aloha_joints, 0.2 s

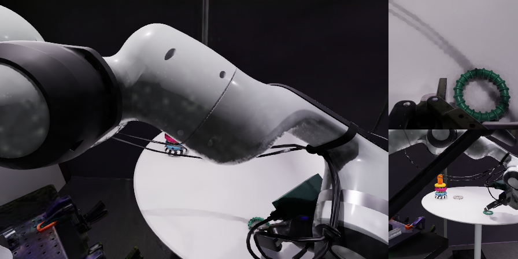R joints -38 67 -17 -60 53 86 38, 547 -351 34, 15 75 -64, 98 -21 -1, 78. Camera 180 -472 501, 61 63 -48, 71 -70 -1
[-0.659, 1.178, -0.292, -1.042, 0.919, 1.503, 0.660, 0.89]

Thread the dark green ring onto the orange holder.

[-0.646, 1.192, -0.288, -1.068, 0.934, 1.540, 0.640, 0.89]
